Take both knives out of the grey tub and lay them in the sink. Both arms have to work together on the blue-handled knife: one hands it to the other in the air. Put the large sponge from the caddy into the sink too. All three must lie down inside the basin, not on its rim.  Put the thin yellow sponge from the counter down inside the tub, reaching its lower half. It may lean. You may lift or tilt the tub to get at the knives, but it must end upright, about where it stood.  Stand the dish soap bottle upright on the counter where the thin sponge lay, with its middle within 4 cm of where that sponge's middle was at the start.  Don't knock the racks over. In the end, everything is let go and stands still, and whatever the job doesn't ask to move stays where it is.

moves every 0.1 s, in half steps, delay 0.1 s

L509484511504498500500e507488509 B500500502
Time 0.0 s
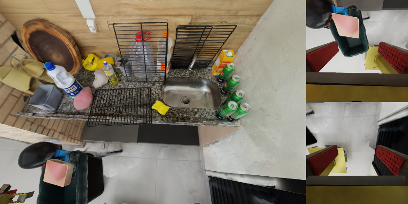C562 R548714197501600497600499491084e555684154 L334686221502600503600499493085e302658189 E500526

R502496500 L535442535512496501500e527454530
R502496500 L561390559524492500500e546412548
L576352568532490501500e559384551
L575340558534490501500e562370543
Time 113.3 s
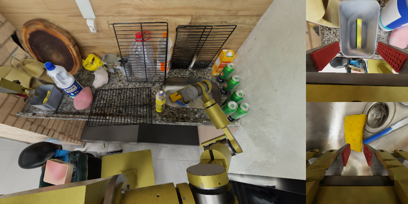C562 R545709372478592534545540420032e586644271 L313656345499598520600501502081e290616273 E500526

R500474500
R500472502
R502472502
R502472502
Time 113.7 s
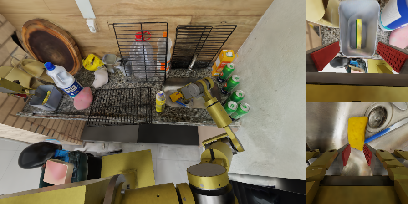C562 R545703372478592534545540420032e587642272 L313656345499598520600501502081e290616273 E500526

R500472502
R500472500500500500540
R500472500500500500540
R500472502500500500540
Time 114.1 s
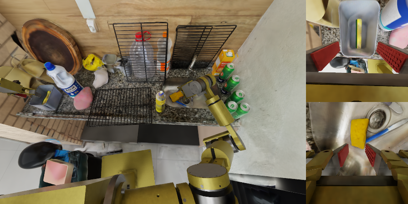C562 R545698372478592534545540420050e587640274 L313656345499598520600501502081e290616273 E500526

R500472502502500500522
R500472500502500500511
R500474500
R500472502
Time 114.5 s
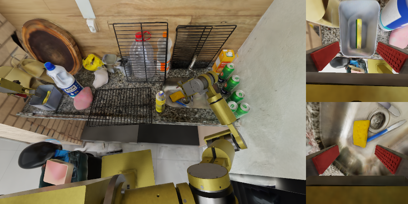C562 R545692372478591534545540420081e588638275 L313656345499598520600501502081e290616273 E500526

R500472502
R500480500
R500486500
R500492500
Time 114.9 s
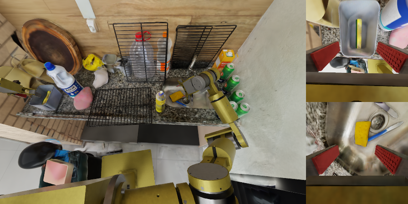C562 R545688372478591534545540420081e589636277 L313656345499598520600501502081e290616273 E500526

hold
hold
hold
hold
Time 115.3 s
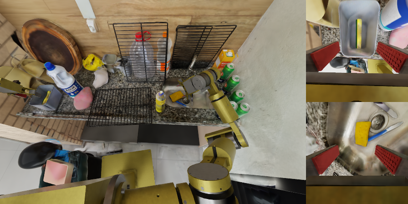C562 R545687372478591534545540420081e589636277 L313656345499598520600501502081e290616273 E500526

hold
hold
hold
hold
